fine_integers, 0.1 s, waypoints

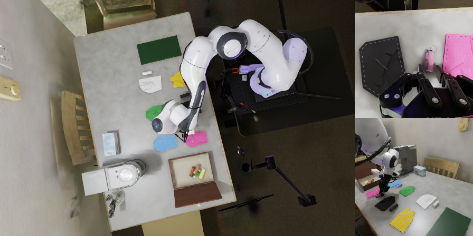R 480 149 19, -49 6 -87, 12 99 1, 33. Camera 574 223 1414, -2 -10 -99, -97 23 0
47983,14890,1883,-1503,-26184,-471,3293

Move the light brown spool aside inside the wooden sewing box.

47924,14734,2257,-1489,-26151,-427,3258
